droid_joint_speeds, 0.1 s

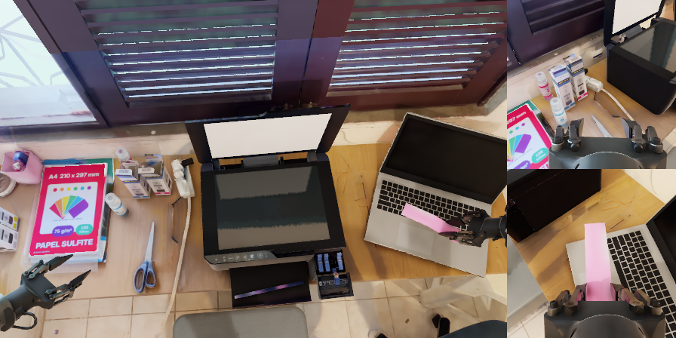R joints 33 -5 -70 69 32 -9 -80, 390 -590 168, 27 40 -88, 80 -60 -3, 36. L joints 140 -32 -115 -127 -55 35 46, 337 337 289, 59 -49 -64, -65 -76 -3, 59. Camera 136 -53 1203, 41 -3 -91, -7 -100 0

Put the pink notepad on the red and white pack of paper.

[0.08, 0.01, 0.09, 0.55, 0.11, -0.20, -0.01, 0.73, 0.40, 0.98, -0.37, 0.04, -0.15, 0.13, -0.17, 0.35]
